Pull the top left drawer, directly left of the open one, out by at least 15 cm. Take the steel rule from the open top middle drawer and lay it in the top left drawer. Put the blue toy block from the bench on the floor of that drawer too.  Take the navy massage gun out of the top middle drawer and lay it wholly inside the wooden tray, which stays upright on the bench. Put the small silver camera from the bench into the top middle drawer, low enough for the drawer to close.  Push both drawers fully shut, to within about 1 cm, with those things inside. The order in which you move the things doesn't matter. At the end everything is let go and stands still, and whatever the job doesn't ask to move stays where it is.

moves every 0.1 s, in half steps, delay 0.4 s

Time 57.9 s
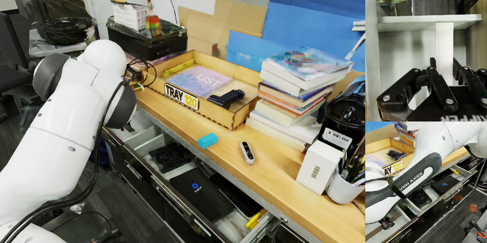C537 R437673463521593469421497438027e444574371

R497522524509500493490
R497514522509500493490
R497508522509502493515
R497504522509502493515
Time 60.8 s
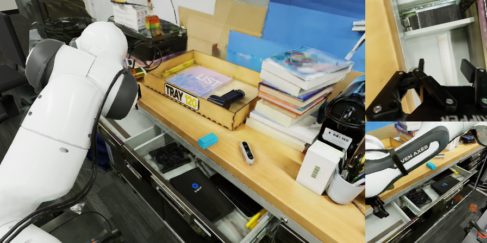C537 R444651466518596478410506456062e448561363

R615434319528592489500
R620440325528594487500
R633454339528596487500
R641464350528596487500
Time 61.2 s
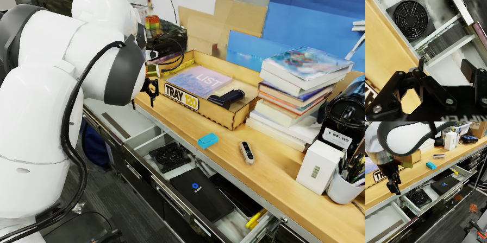C537 R463637449509599486400509498062e453540342

R647482367528594489500
R650496381529590491500
R635520400523574495500
R622540412518558498500
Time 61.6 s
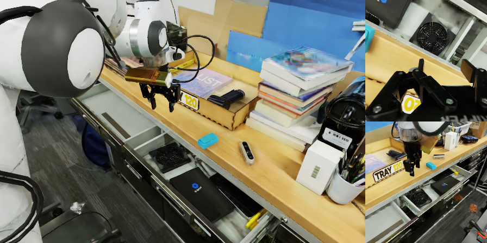C537 R483627431508600497411508544062e445527323

R583550434512538499500
R552552452506522501500
R518540472504512502500
R500526484500506502500
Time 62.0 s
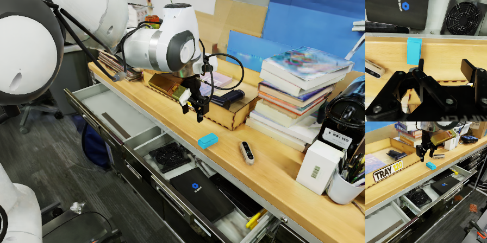C537 R506625418513599507434504575062e439523315

R492516487
R492510487
R492508487
R492508487
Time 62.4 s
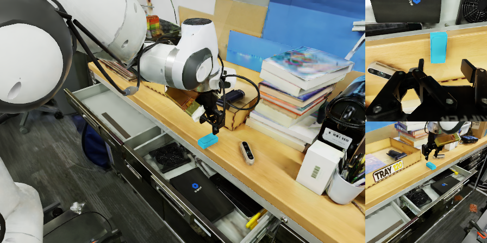C537 R519631411515598510446500584062e443524314

R492508487
R493506489
R495502491
R497496494
R499494496
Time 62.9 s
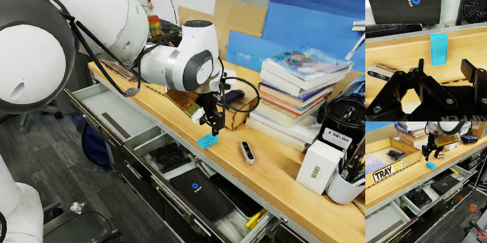C537 R519632410514599510447500585062e443524314

R500494496
R500496496
hold
hold
